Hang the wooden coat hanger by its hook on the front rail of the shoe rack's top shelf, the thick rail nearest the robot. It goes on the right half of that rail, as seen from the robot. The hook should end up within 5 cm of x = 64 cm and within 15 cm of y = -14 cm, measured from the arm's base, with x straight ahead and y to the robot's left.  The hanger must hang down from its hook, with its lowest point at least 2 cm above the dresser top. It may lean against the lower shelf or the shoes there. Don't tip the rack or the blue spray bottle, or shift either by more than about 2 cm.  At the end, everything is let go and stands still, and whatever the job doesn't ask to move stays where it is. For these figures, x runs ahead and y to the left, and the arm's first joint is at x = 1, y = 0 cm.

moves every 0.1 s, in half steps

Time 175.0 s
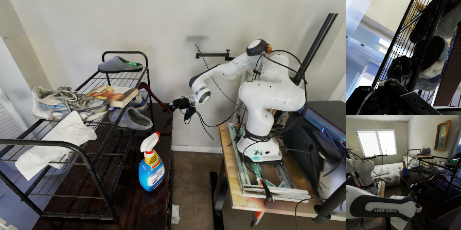C536 R486645467417491445536416459067e625571485

R570488513
R565486507
R555486498497494499500
R546486492497492499500
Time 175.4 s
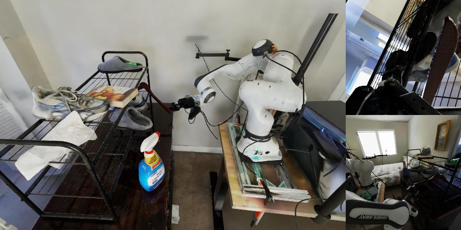C536 R494644470416489447537417459068e632570482

R539486489499490496500
R536488488499490496500
R534488489499490496500
R535488491499490496500
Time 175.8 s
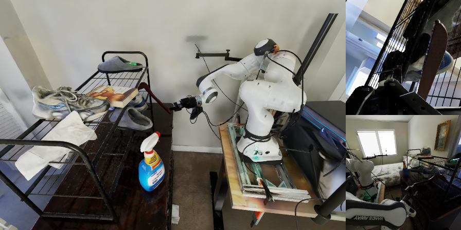C536 R497644470416489447537417459068e635569481

R536488492499492496500
R531488492499492496500
R527488492499492496500
R520490492499492496500
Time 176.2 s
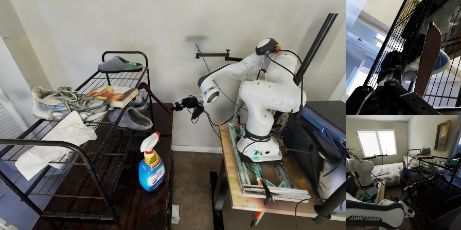C536 R499643470416489447537417459068e636568480

R516490492499492496500
R514490492499492496500
R514492492499492496500
R513494495499492496500
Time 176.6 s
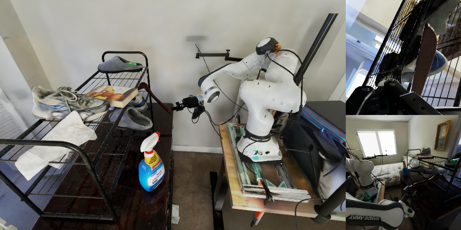C536 R500642469417489445538417460068e636567480

R510496498500494496500
R506498498
hold
hold
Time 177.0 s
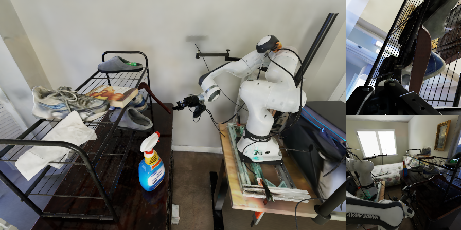C536 R502642469418491444537416460068e636565480

R496502500
R496502500
R496502501
R496502501
R497502503
R497502503
R497502503
R497502503
R497502503
R497502503
R497500503
R495500504
R495500504
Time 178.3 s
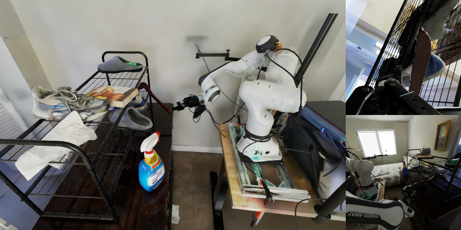C536 R501642468418490443537416461068e635565480

R497500503
hold
hold
hold
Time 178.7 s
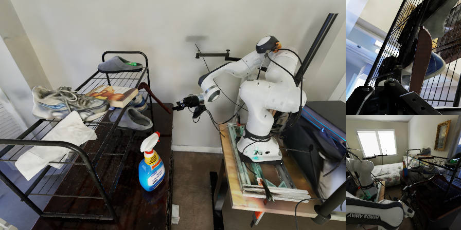C536 R501642469418490444537416461068e636565480

done
